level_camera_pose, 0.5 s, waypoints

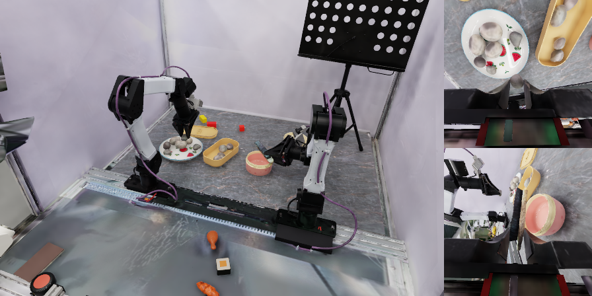R 195 713 1014, -79 18 58, 37 90 23, 32. L -156 687 1126, 18 96 23, 89 -6 -45, 31. Camera 817, 0 56 83, 100 0 0
R549678504421518558537590523032 L461672531518596523589494455031

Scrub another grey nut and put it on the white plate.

R549678504421518558537590523000 L448681529490599510599510497000
